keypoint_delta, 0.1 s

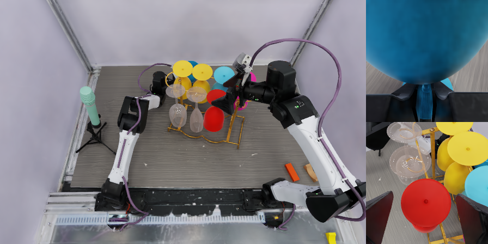R 112 594 448, -85 27 45, 48 3 88, 86. L 19 929 756, 92 9 39, 40 -1 -92, 9. Camera 965, -2 87 50, 100 2 0

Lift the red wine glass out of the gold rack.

R499504503498500495502503502 L500500500497500508504500491
